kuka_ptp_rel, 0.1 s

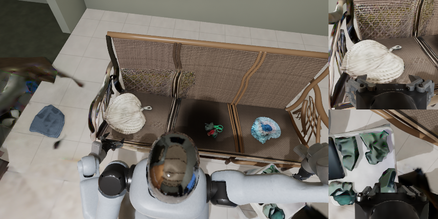R joints -66 -49 -29 103 62 -23 -45, 111 -654 237, -23 -14 -96, 48 -88 1, 31. L joints 114 -82 -73 -135 -14 35 44, 303 333 153, 79 -20 -57, -23 -97 2, 102. Camera -124 23 1285, 49 3 -87, 10 -99 2

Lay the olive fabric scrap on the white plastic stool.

R: PTP_REL {A1 -0.51, A2 1.72, A3 0.09, A4 -0.04, A5 0.03, A6 -0.64, A7 1.52}
R: GRIP(13.0)
